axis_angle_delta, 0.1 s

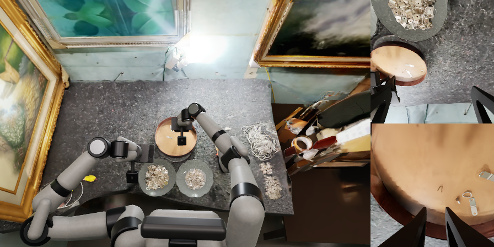R 523 38 52, 15 0 -99, -6 100 -1, 21. L 299 196 248, 28 1 -96, -1 100 0, 89. Camera -48 -11 1160, 48 3 -88, 5 -100 0

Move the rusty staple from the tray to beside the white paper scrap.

right position: -0.1 0.1 -0.9; rotation: 0.79 0.61 -0.03 0.7; gripper: 2.1
